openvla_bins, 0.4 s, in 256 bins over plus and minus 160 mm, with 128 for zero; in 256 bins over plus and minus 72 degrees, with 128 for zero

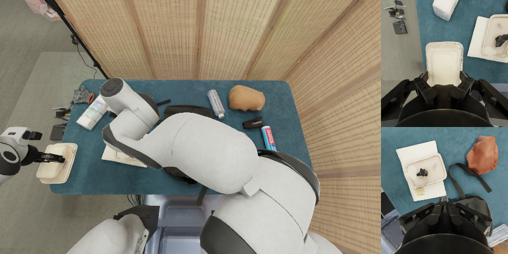R -226 -3 730, -2 33 94, 37 -88 31, 4. L -596 144 651, -4 36 93, 100 2 4, 85. Camera 835, 1 -36 -93

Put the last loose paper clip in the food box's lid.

88 149 166 128 126 122 1 128 128 128 128 128 128 255
